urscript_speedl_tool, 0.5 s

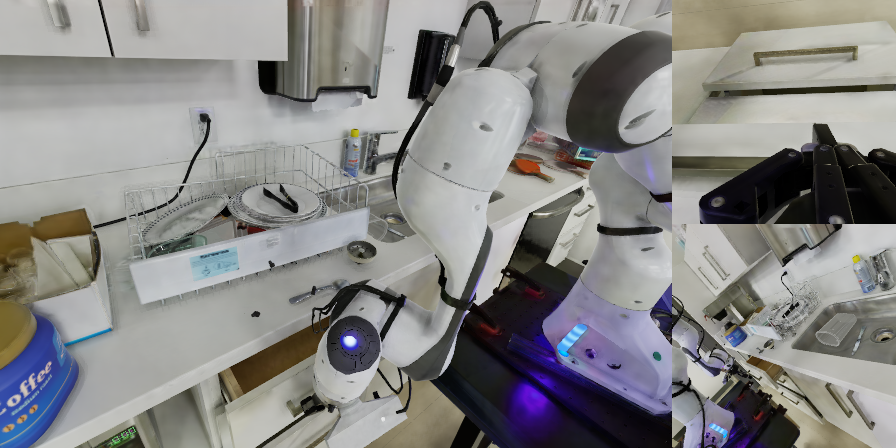R 33 660 397, -4 94 33, -87 13 -47, 0. Camera 675, 4 50 86, 100 -7 0

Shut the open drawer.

speedl(in_tool([-0.118, 0.017, 0.044, 0.02, -0.13, -0.02]), a=5)
rq_move(255)
